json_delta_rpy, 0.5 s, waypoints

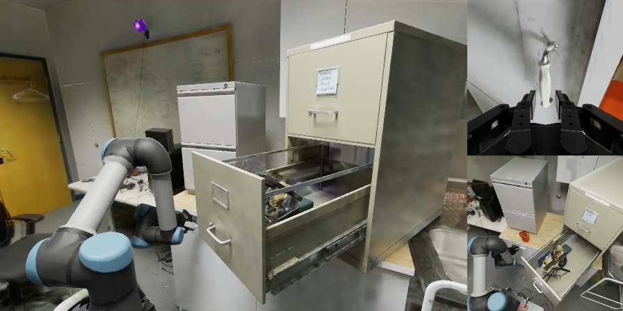R 536 223 -54, 75 -40 -53, 58 2 81, 26. Camera -249 -574 580, 81 54 -23, 54 -84 -4

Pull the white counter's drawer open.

{"arm": {"position": {"x": 26.7, "y": -17.3, "z": -20.5}, "rotation": {"roll": -0.1, "pitch": 0.2, "yaw": 0.0}}}
